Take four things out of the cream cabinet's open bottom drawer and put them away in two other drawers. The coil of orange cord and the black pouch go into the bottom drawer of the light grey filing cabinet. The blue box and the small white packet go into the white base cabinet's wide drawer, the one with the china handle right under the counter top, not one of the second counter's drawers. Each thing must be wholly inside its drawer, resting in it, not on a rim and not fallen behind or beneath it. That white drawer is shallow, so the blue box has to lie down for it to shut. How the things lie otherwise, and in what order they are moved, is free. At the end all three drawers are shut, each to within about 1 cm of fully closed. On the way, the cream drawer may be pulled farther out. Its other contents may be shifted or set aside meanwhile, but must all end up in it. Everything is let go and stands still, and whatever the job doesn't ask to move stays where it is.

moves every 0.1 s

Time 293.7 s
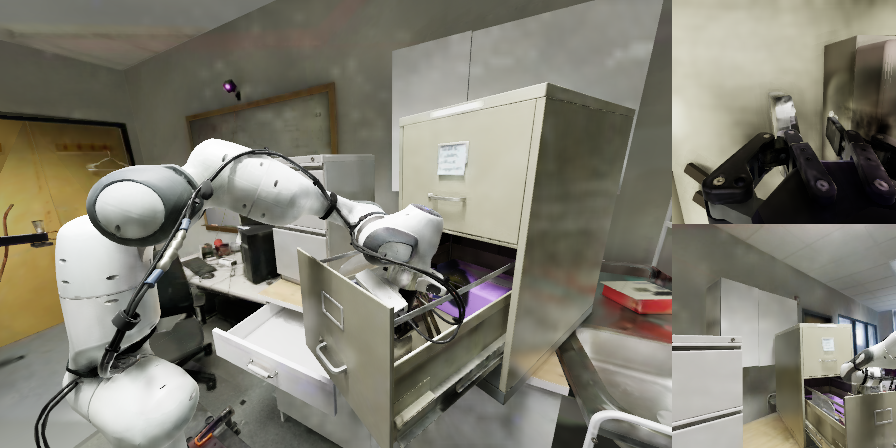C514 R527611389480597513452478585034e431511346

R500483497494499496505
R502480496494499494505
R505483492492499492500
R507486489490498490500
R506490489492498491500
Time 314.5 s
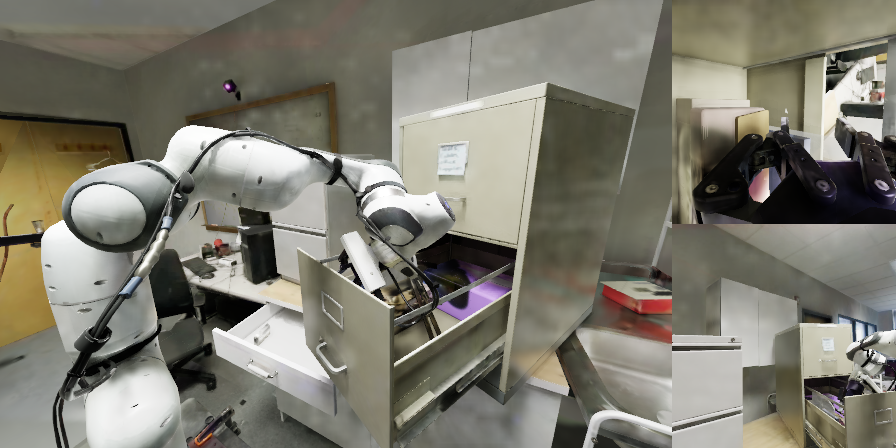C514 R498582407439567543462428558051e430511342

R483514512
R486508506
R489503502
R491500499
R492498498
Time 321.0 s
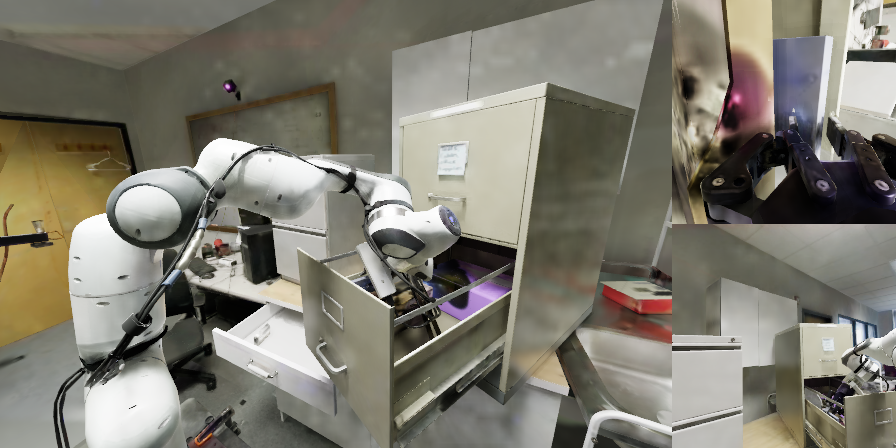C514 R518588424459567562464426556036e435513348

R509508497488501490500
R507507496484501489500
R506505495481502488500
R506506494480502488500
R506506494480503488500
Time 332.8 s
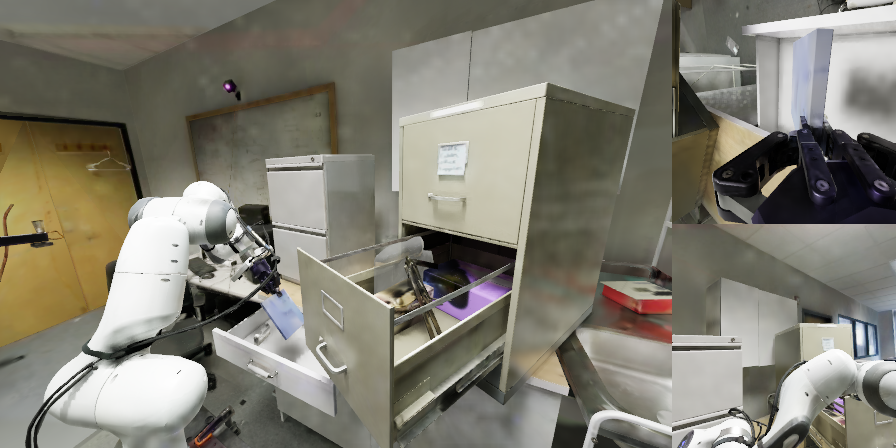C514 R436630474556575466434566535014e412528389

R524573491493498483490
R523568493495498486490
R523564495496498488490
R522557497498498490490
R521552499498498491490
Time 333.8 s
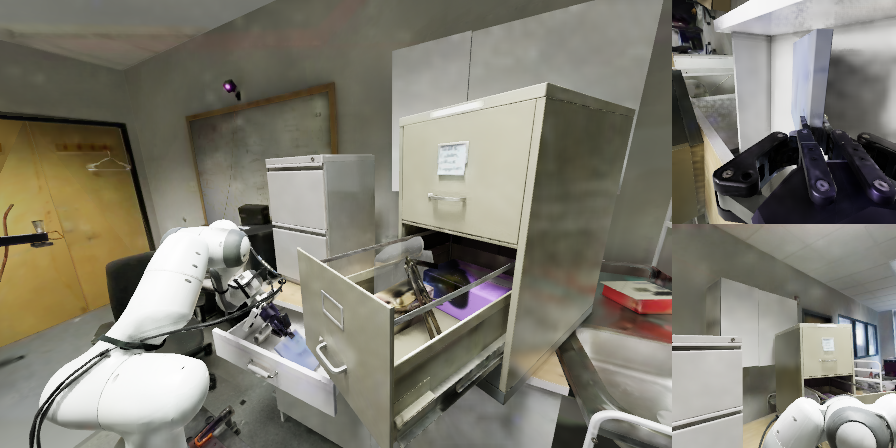C514 R447672465570558458449582527014e411550407

R504517511501498498490
R504511511502498498490
R504506510502497498490
R503509510501497499527
R503514510501497499527
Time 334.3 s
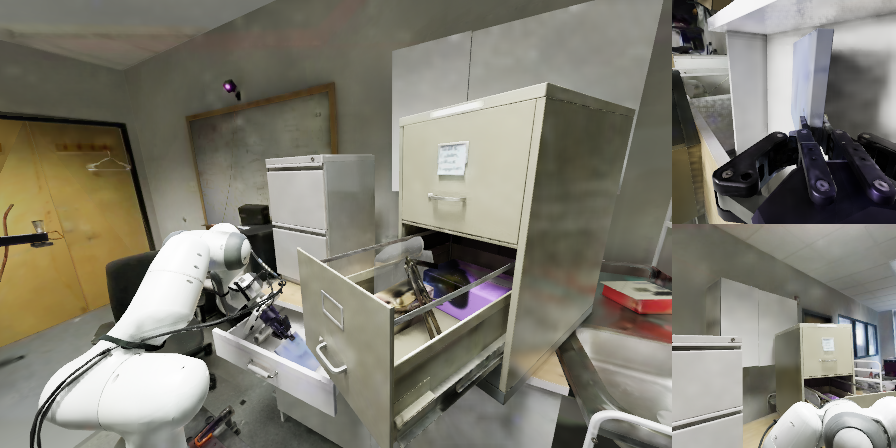C514 R448675466571557458450582527015e410553408

R502519511501497499526
R502521510501498498517
R500522511501498498508
R499522512501498498500
R498523513502498498500
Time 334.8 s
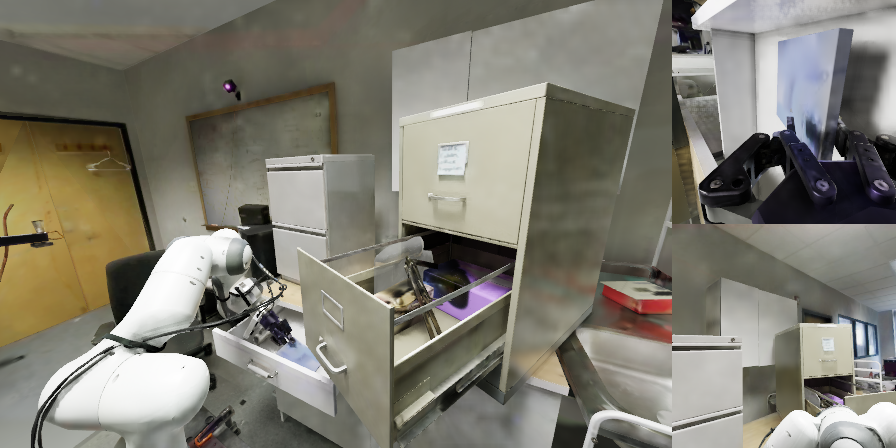C514 R446682466570558458449582527041e410558410

R498523513502498498500
R495520514503498501500
R493516515504498503500
R487510518507498509500
R481506520510499514500
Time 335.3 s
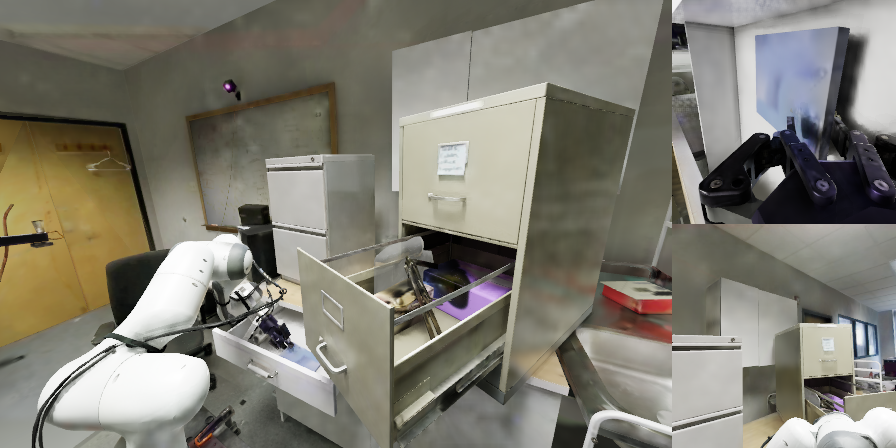C514 R444689469569561461446580528040e409562412

R477498518511500518500
R476489513511500519500
R476474508509500518500
R477461502507499517500
R476450499506499516500
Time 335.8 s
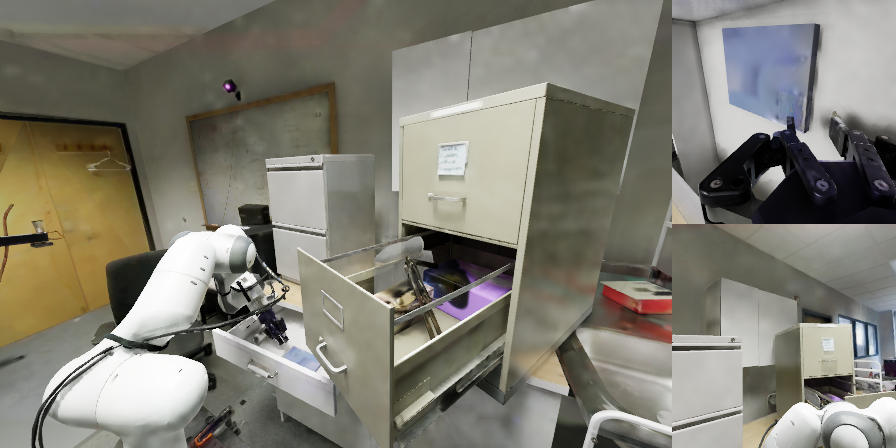C514 R436686477556577470433564539040e413555409

R476445498506498515500
R478448496505498513500
R481454494504497511500
R486467492503497509500
R489477492502497508500
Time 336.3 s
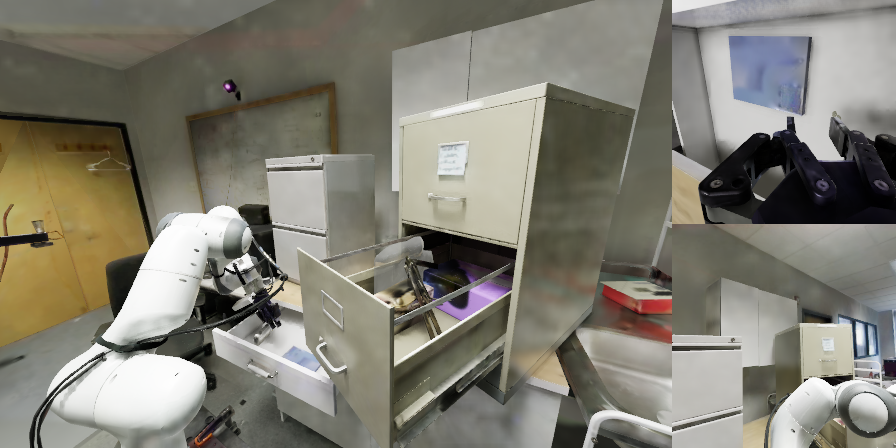C514 R428669479545586476426552543040e415540400

R494488491501498506500
R496495492500498504500
R498498493500498503500
R497499495500498503500
R498498496500498503500
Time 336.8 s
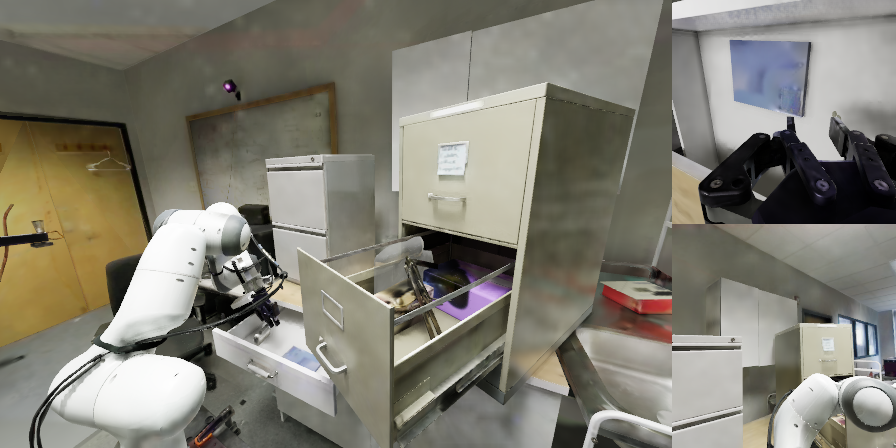C514 R427666478543587476424549543040e416538398

R498498496500498503500
R499497496500498503500
R499497497
R499497498
hold
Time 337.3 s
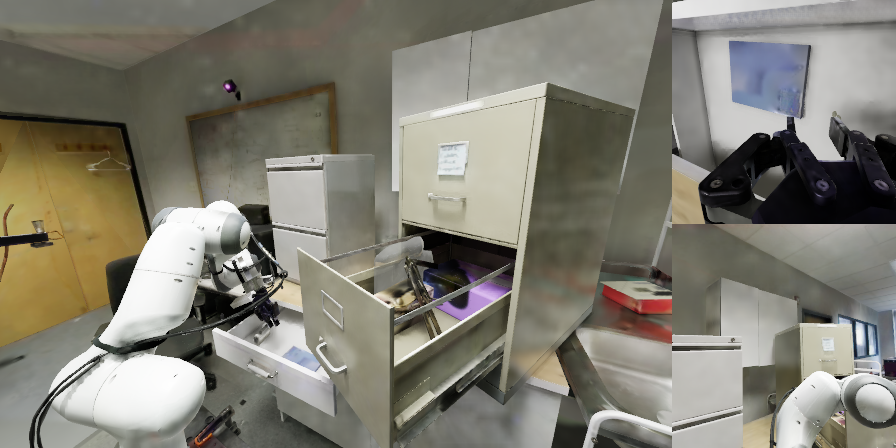C514 R427665477541588477422547542040e416536396

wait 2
R500502501
R501502501
R501502501
R501502502
R501502502
R501502502
R500502502
R498498494501499500460
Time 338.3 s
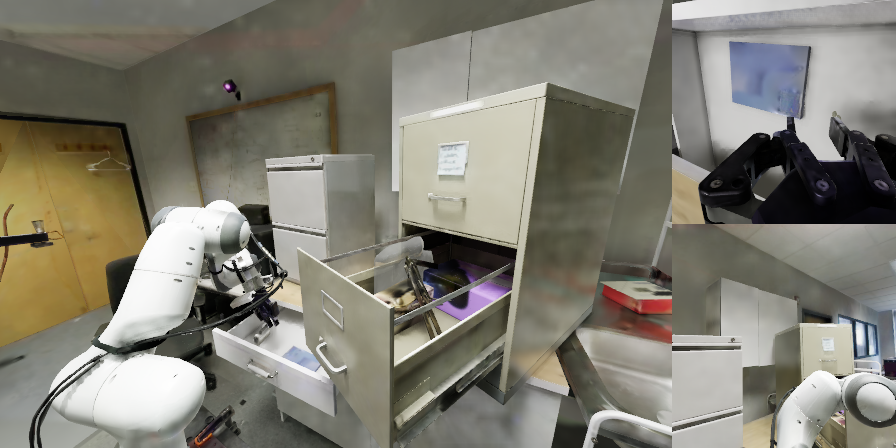C514 R427665477541588477422547542040e416536396

R496494486502499501460
R491483467504497502463
R488472449506495503473
R483461429508494504482
R481454415510493504491
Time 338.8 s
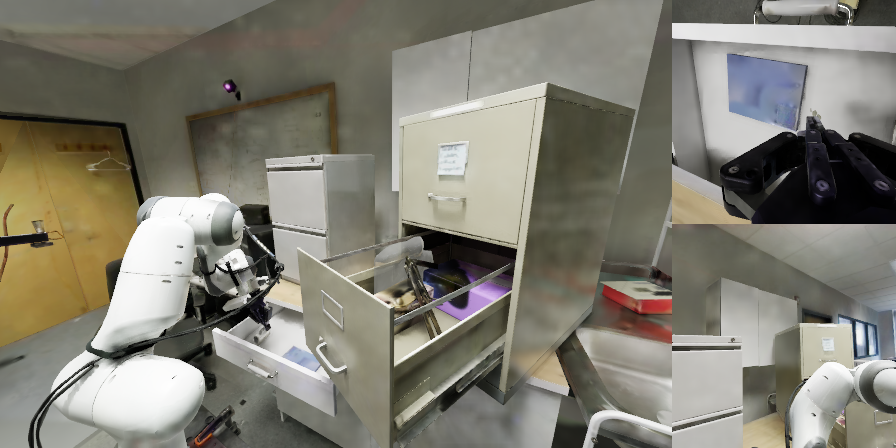C514 R422662467537591484418540540001e415527386

R480459406510494503500
R481467403509494501500
R483483407508495499500
R484495414507497497500
R489510431507499496500
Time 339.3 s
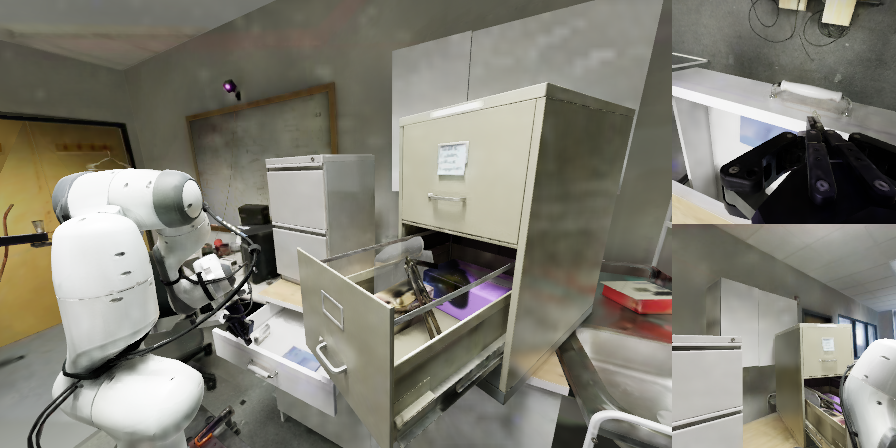C514 R414656437535593495414535537000e409511360

R492519447507499495500
R498532467508498495500
R501542481508498496500
R503550492507499497500
R504557498506500498500
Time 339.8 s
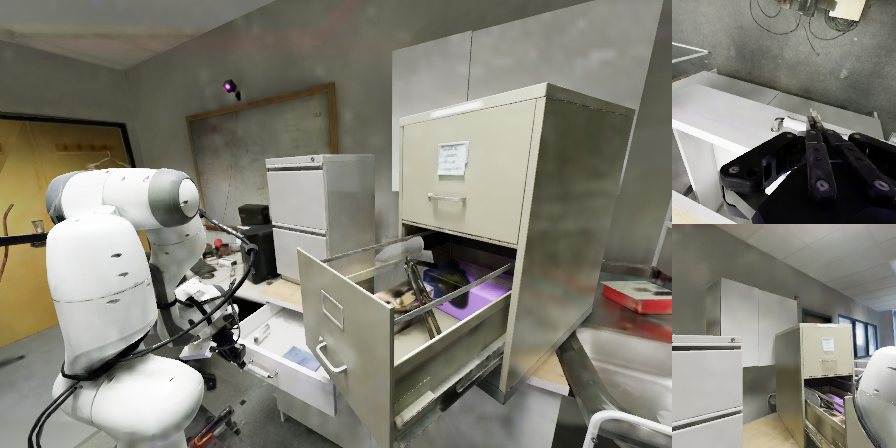C514 R414668424541591504415537537000e409512360

R505558504505500498500
R505556510506499498500
R507545520509498496500
R508536528511497495500
R508524529511497495500
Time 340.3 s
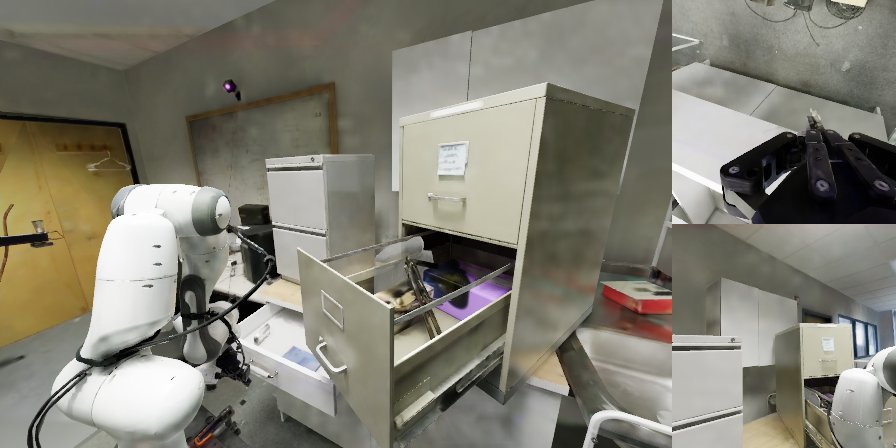C514 R416684424543590512414536537000e414520378

R508515528510497494500
R507508523508498495500
R505503518506499495500
R504501514505499496500
R504500512505499496500
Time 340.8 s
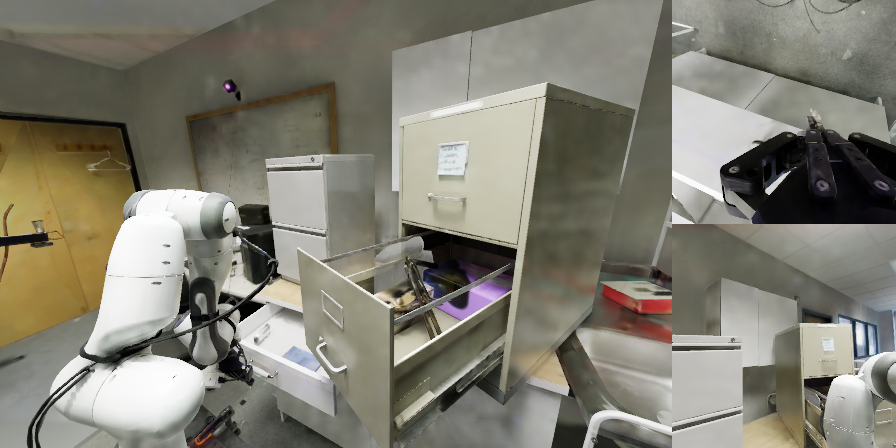C514 R417687428544588517415536538000e415523383

R504500511504500497500
R505500511504500497500
R503500509503500497500
R502501506
R500501503
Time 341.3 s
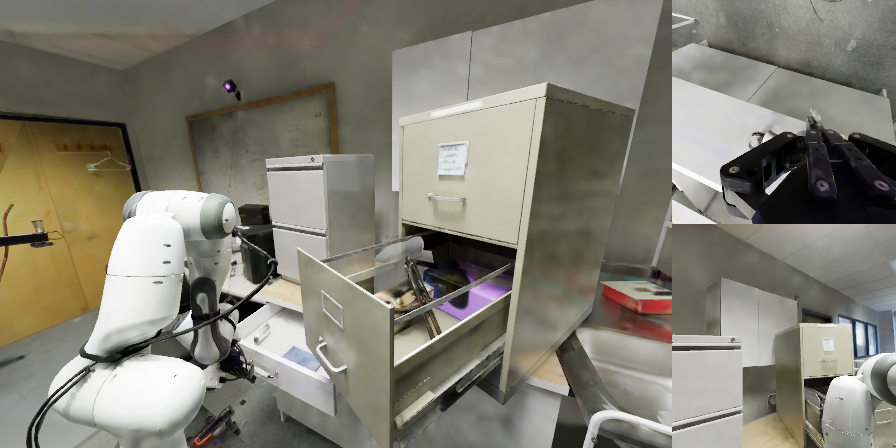C514 R418687431547586520416537539000e414524383

hold
hold
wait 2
R503499504
R505499508
R507499513
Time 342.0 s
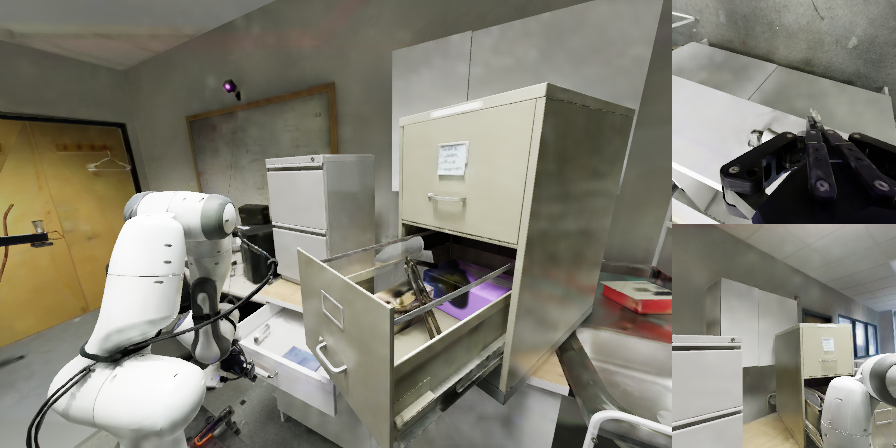C514 R419687432548586520416537540000e414524384

R509500515
R509501516
R509502515498498501500
R512500521
R515499527
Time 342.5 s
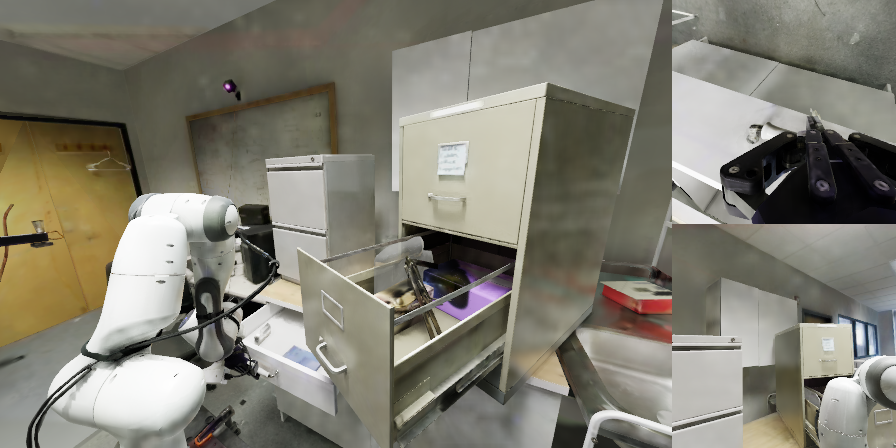C514 R421687436548585520416537540000e415526386

R523497542
R529497554
R535497564
R538497570
R540497573
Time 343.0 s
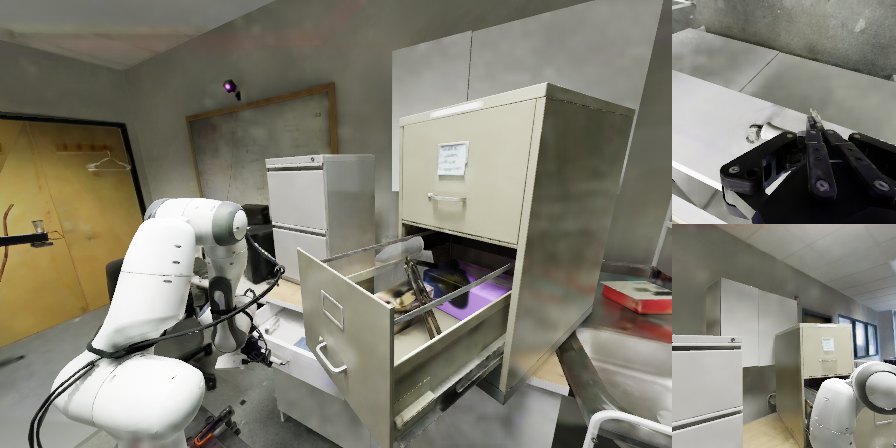C514 R429687451548585520416538539000e419530390

R540497573
R540497573
R539497573
R539497573
R539497572
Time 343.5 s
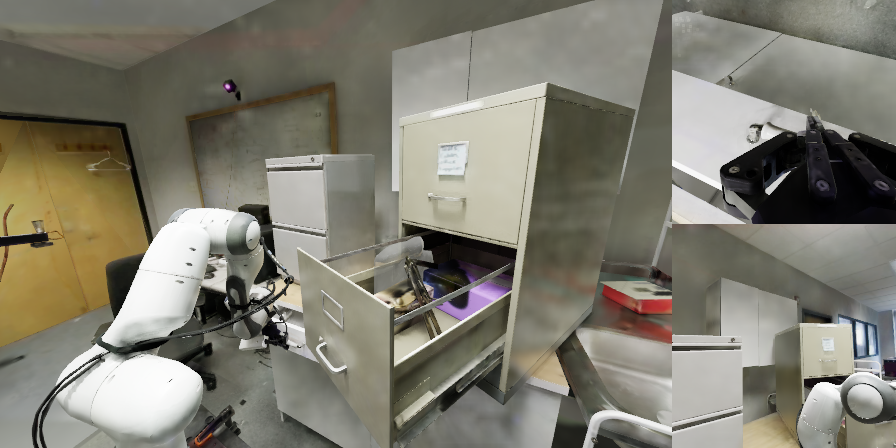C514 R441687473548585519417538540000e424537396

R535497567
R532498561
R526498550
R521498541
R517498534
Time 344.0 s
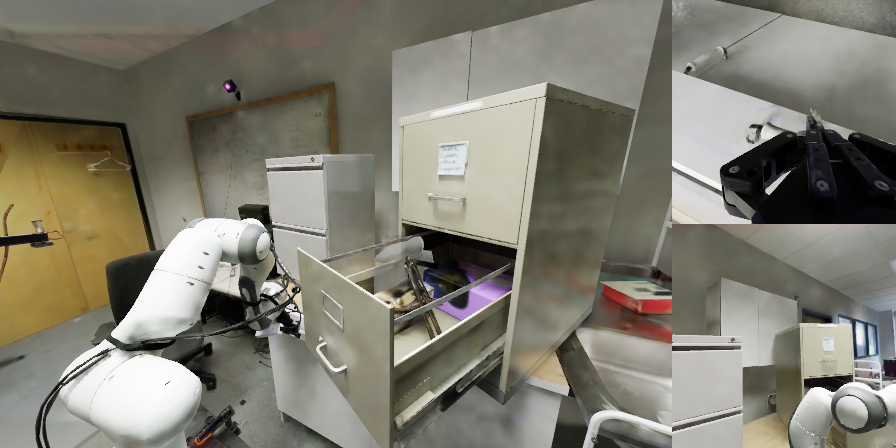C514 R450688489548585520416538539000e428545400

R514498529
R513497527
R513496527
R513495527
R514495528
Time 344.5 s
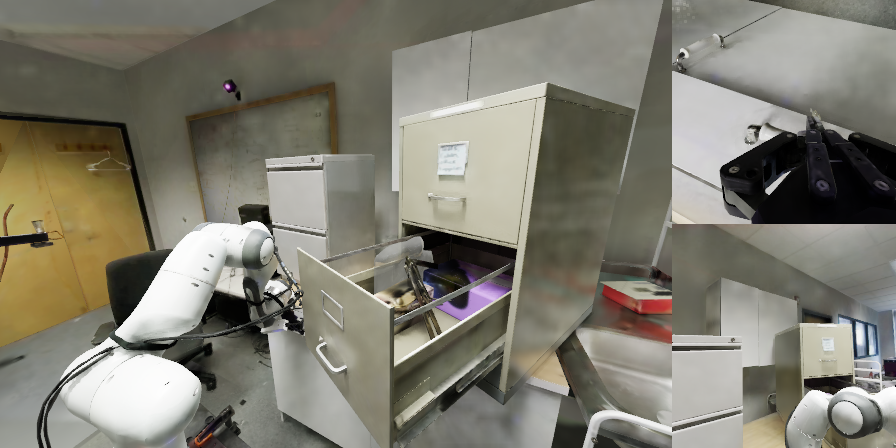C514 R454688495548585520416538539000e430549402

R514495528
R514495528
R513495527
R512495525
R511494523
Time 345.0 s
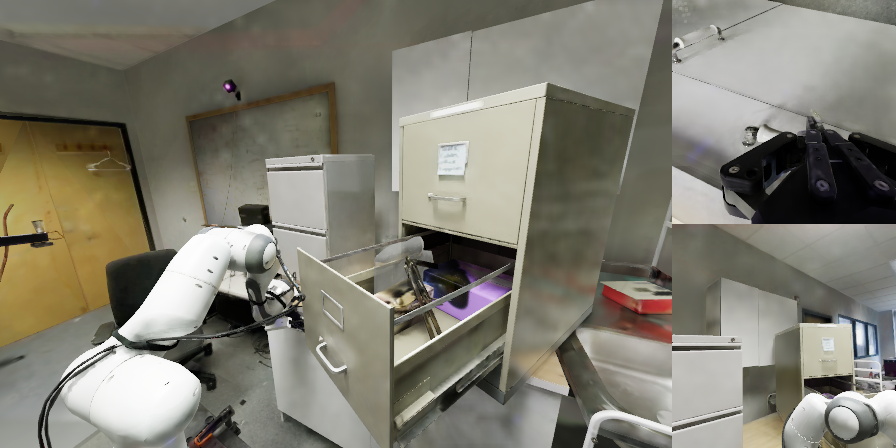C514 R456689499548586519416538539000e430552404

R510491522
R507489515
R503486508
R496485495
R489483483
R484483474
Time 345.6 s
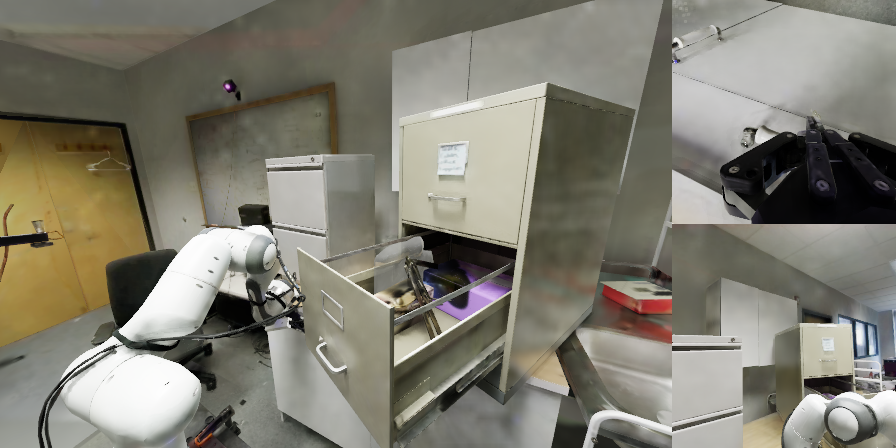C514 R455690498548586519416538539000e430552404

R480483467
R481485469
R485486473
R491487481
R495488487
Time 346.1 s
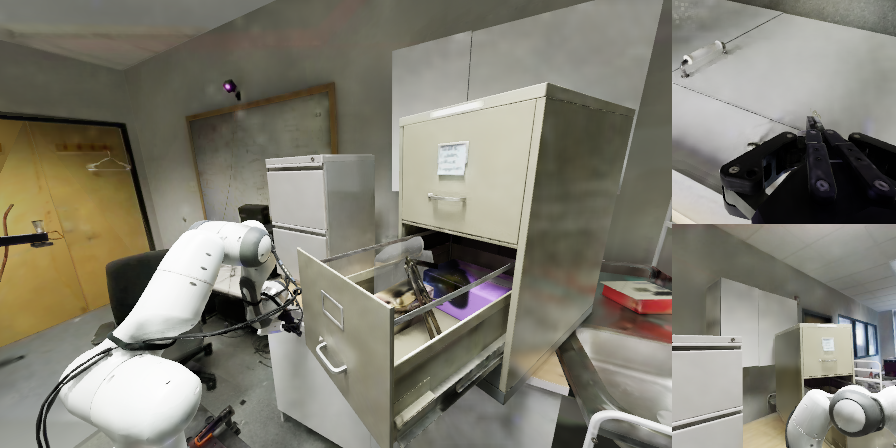C514 R451688491548585519416539539000e428546402

R497489491
R497491493
R496491494
R497492495
R498494496
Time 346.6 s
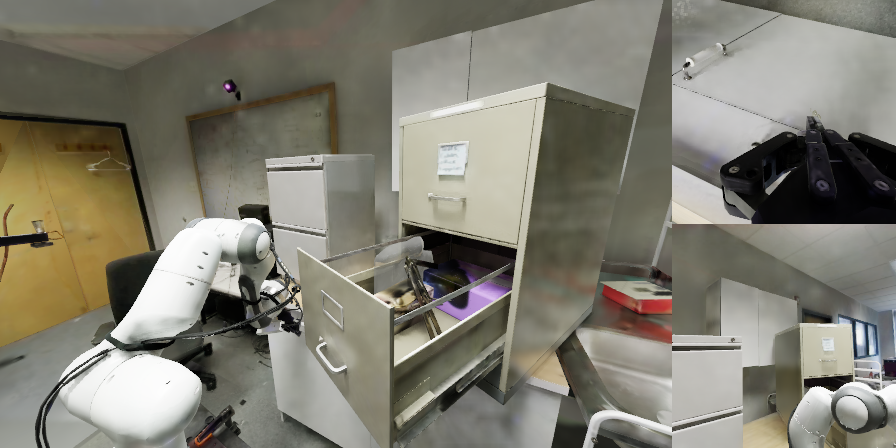C514 R450686489547586520416537539000e428544400

R499496498
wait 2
R500502501
R500503502
R500502502
R500502502
R500502502
R500502502
R500502502
R500502502
R500502502
R496498496499501501500
R493493489499502503500
R484482474497504506500
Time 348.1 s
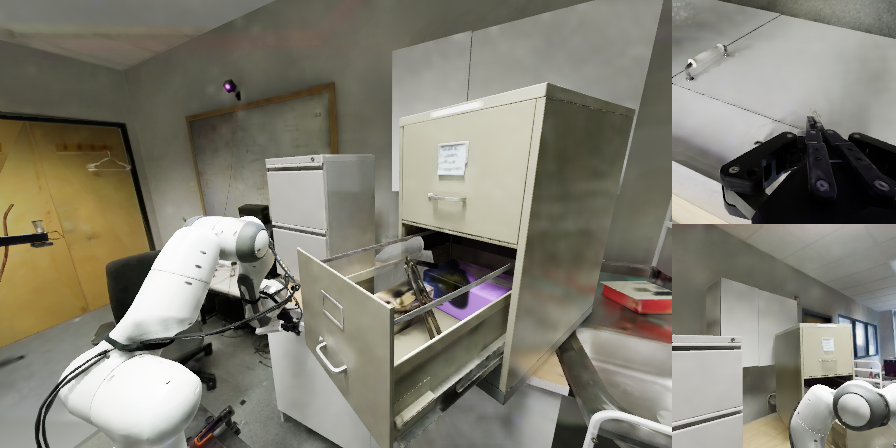C514 R449685488546586520415536539000e428541398

R476471458496506508500
R470454441495507510500
R469442429495507511500
R474431421495506510500
R480426416496505508500
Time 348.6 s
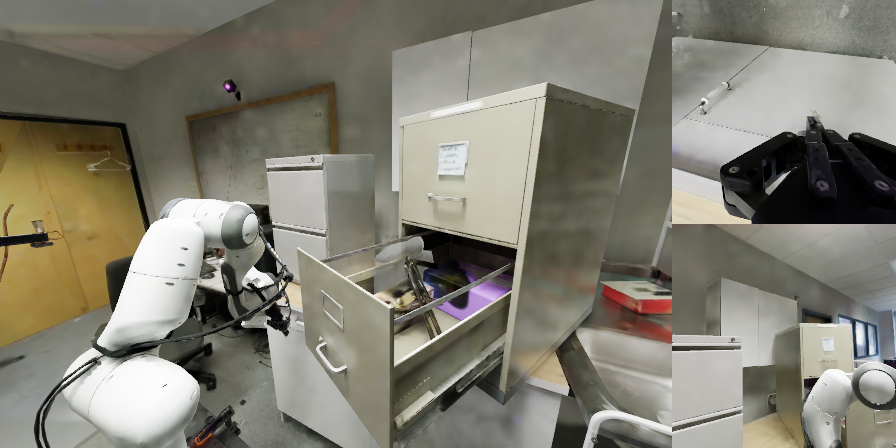C514 R439672473537592512416527547000e425528385

R488423415498504505500
R494422415499504503500
R499422416500503501500
R502421417501503500500
R504422419501503499500
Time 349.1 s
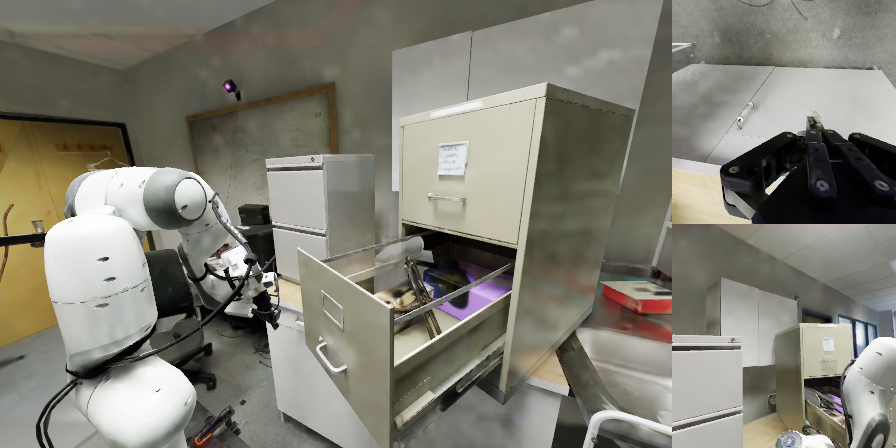C514 R437646450532594510418522553000e412511353

R505422418501503499500
R505423418501503498500
R503424419501502499500
R504426420502503499500
R504429420503503500500
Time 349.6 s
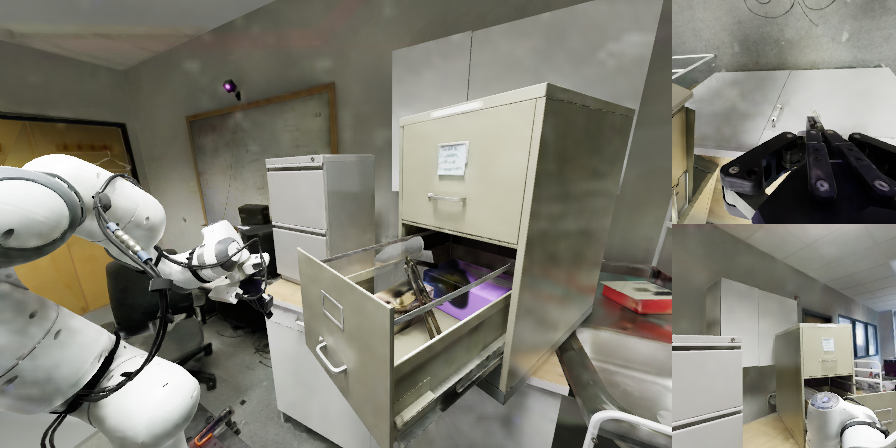C514 R441618426534593510423522560000e396513313

R510436425505504501500
R514444429506505502500
R521453434508507502500
R526460439508508502500
R534466443509509502500
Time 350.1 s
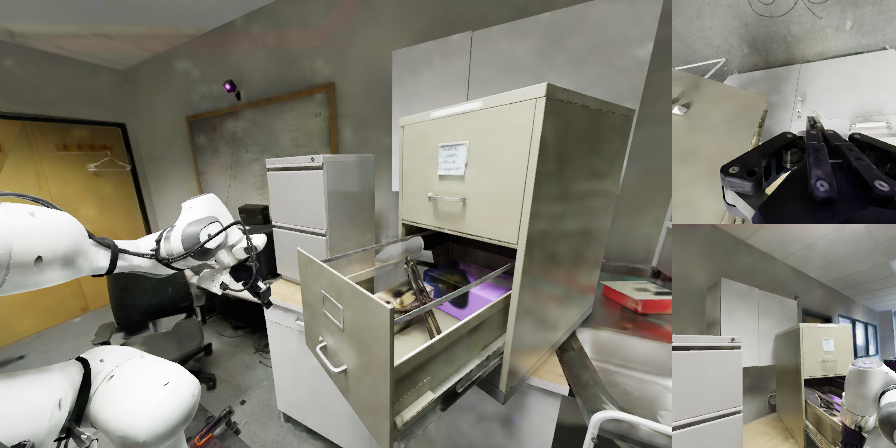C514 R449597405534593516430514570000e387531282

R540469445509510502500
R543473449509510501500
R544476451507510500500
R541483458505509500500
R538488463503507500500e484510501
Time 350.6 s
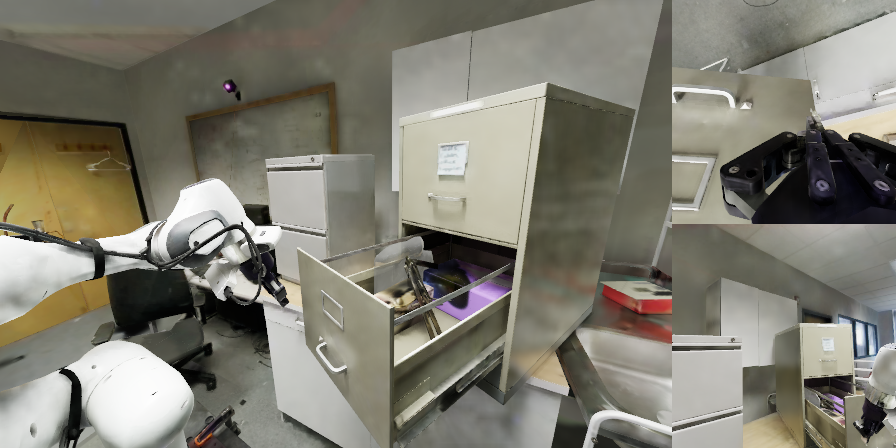C514 R464587392535591523440502580000e377543275

R537493470501506500500e491500505
R536495476500504500500
R531496482499503500500
R527497487
R519498491
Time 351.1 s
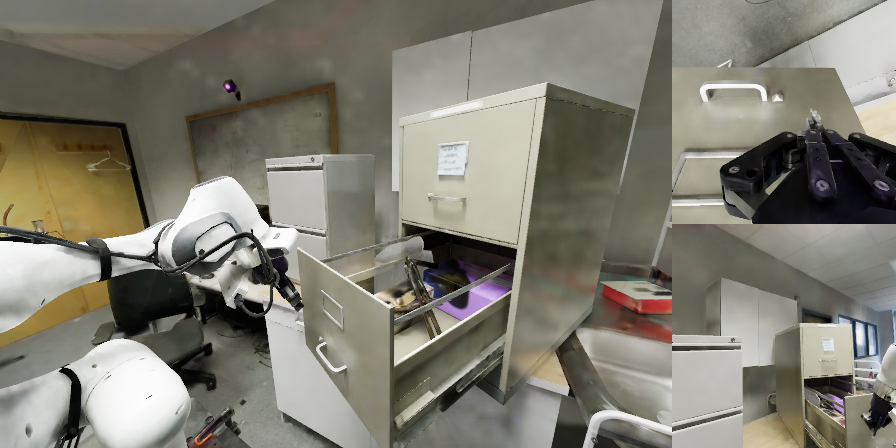C514 R475585384535590525447498585000e376544276

R514499494
R510499495497499499500
R508498495497499499500
R508498495497499499500
R507498495498499499500
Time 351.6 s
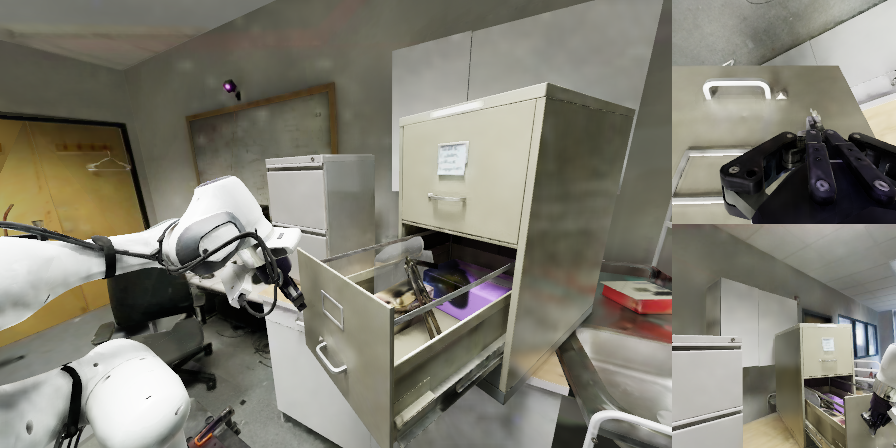C514 R476585384535590524447498585000e376542277

R506499496
R504499497
R502500499
hold
hold
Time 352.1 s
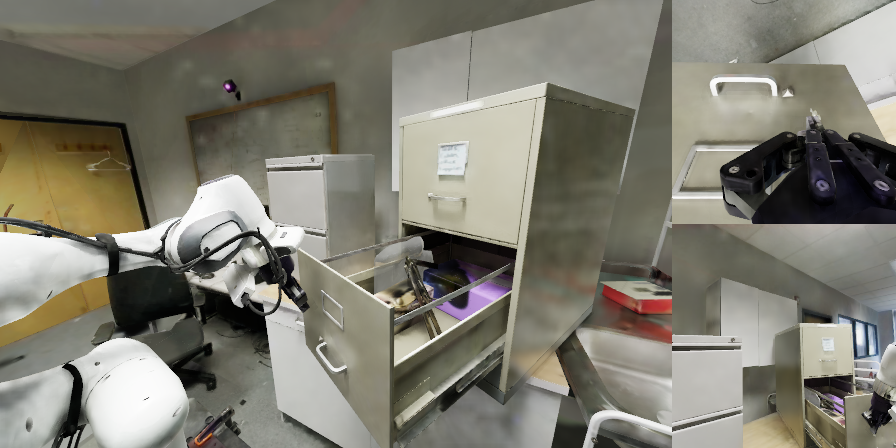C514 R478585382536591523446500584000e375541278

hold
R503499503
R507499506
R511500508
R514501509
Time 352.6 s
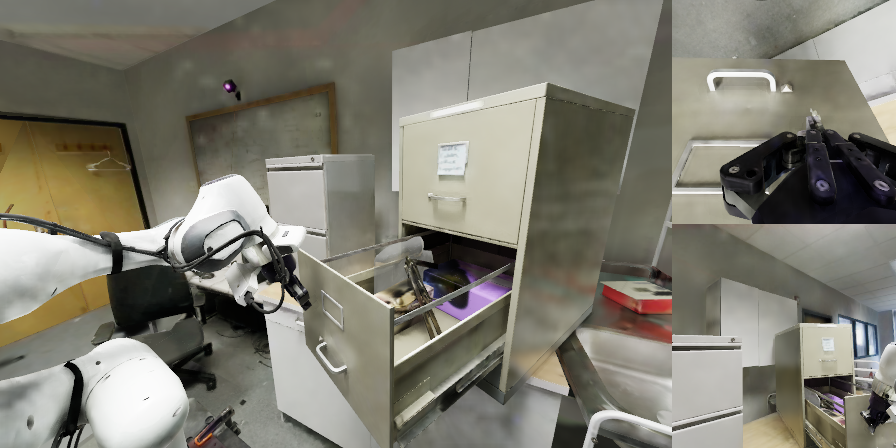C514 R479585384536590523446500584000e376539279

R516501510
R518501510
R519501511
R523501514
R536501523501500499500
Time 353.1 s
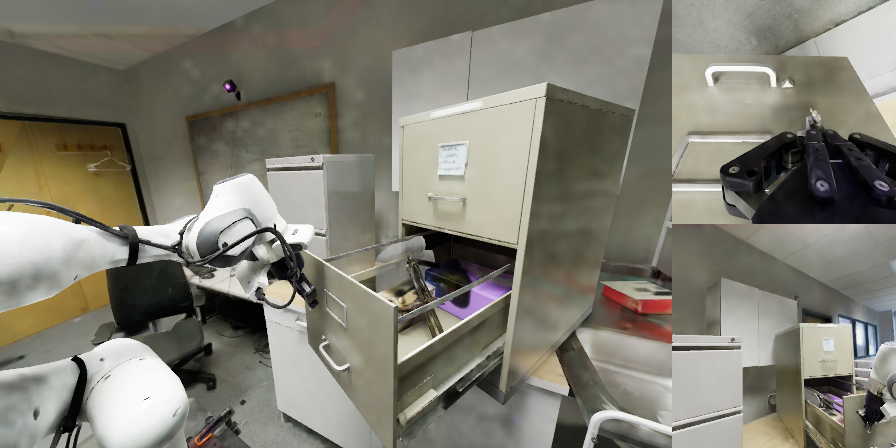C514 R484585386536591522446500584000e380533284

R548502530502500498500
R560503538502499497500
R568505542502500496500
R572506545501500496500
R573507546501500496500
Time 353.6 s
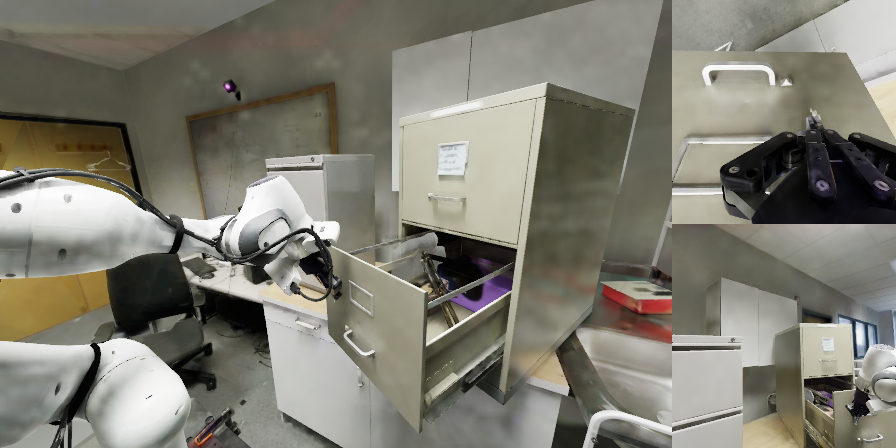C514 R500585397538589526446499584000e391521295

R573507546500500496500
R573507546500500496500
R572506546501500496500
R572505547501500496500
R572505547502500496500
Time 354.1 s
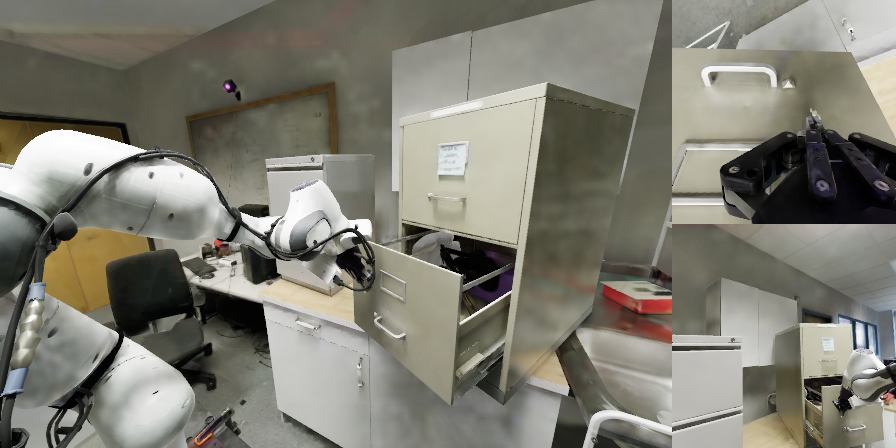C514 R521587409542587527446500584000e408511313

R571504548502501496500
R572504548503501495500
R572504549503501495500
R571503549502501495500
R500500500500500500500
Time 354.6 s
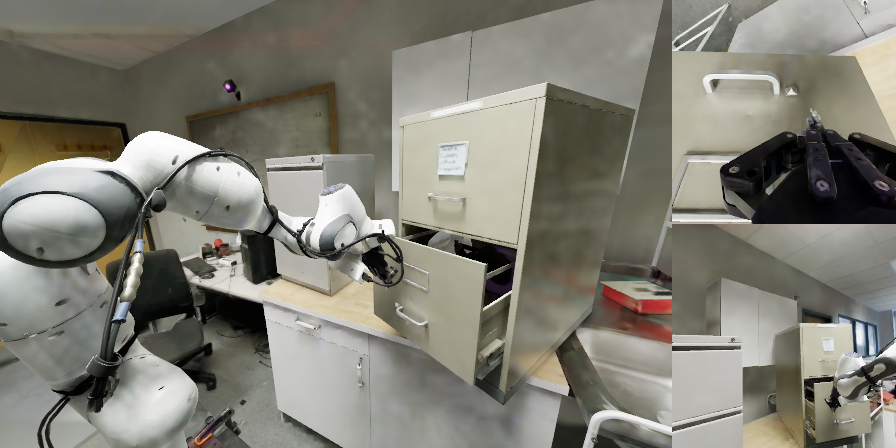C514 R536590418544586527446501584000e418508329

R500500500
R490500495
R489498495
R488498497
R487497498
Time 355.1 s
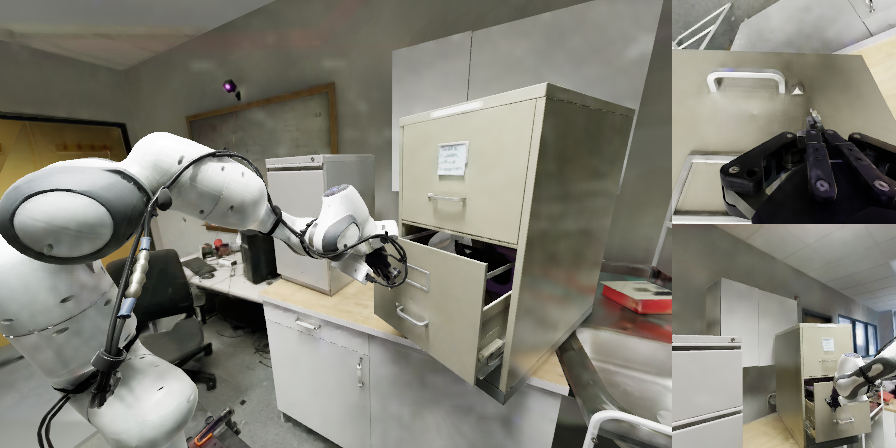C514 R538591417544586526446502584000e419508330

R487497499
R487497499
R488497499
R491498499
R494499499
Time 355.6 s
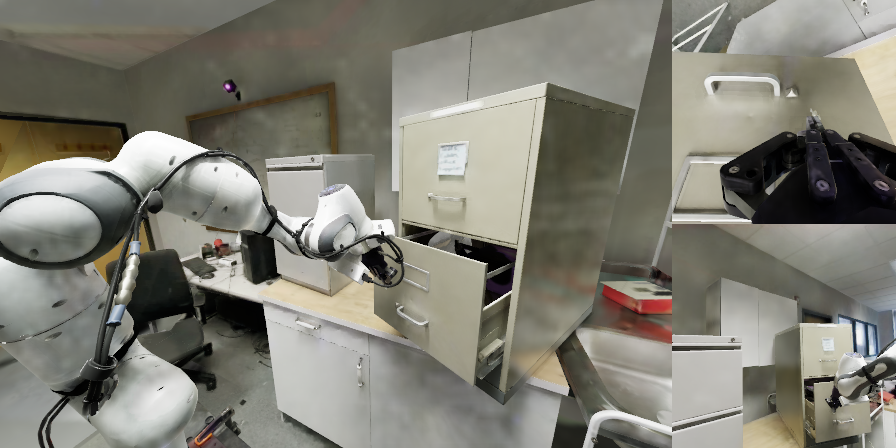C514 R535590417544585528445501583000e418508328

R497500499
hold
R501502501
R502502501
R502501501
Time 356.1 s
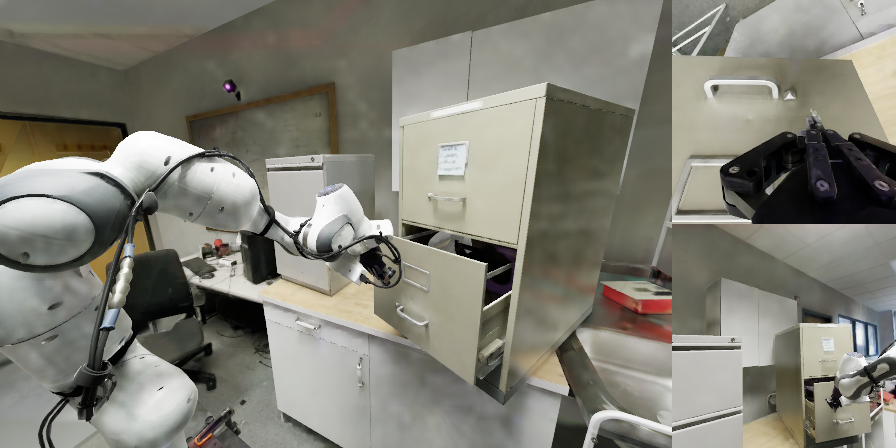C514 R534590417543585529445500584000e417508327

R503501500
R503501500
R507501503499500499500
R511500506500500498500
R516499509
R520497512502500497500
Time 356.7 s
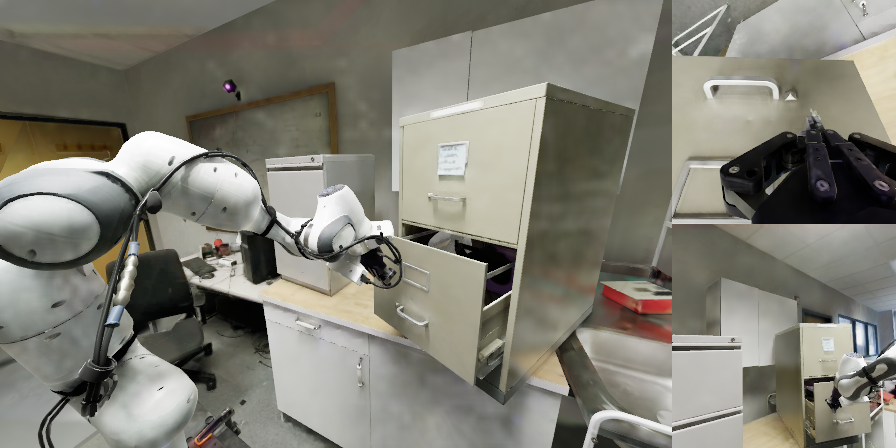C514 R535590417544586528446501584000e418508328

R526496517502500497500
R530497520503500497500
R534497523503500497500
R539497526503499496500
R544496529503499495500
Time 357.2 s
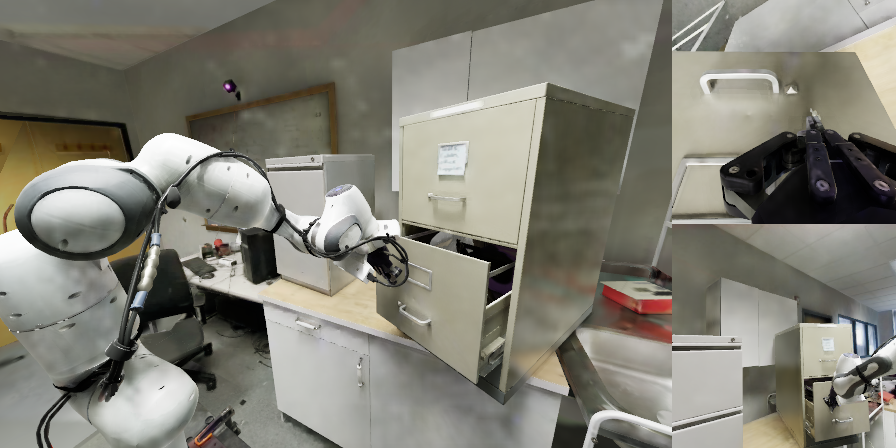C514 R540590420544585529447499585000e421509334

R548496532502499494500
R551496534502499494500
R552496534502498493500
R549496532501498493500
R545496530501498493500
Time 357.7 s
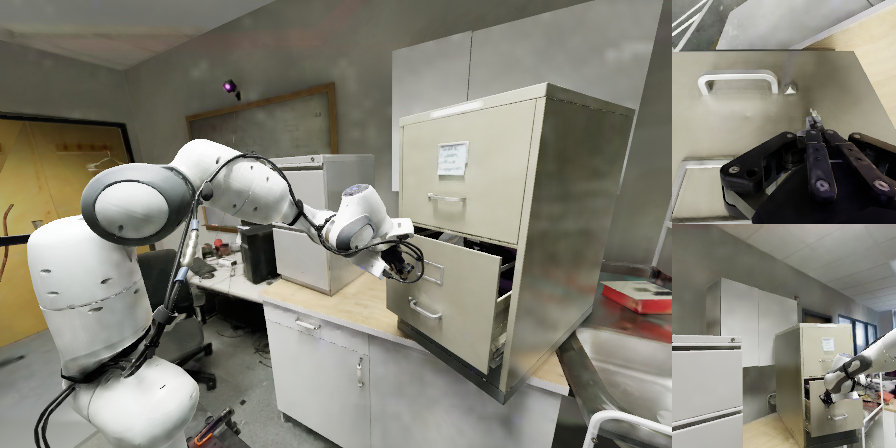C514 R550590427544585530447497585000e426510345

R541496528501499493500
R538496525501499494500
R536495524501499494500
R535494523501499495500
R535494522500499495500
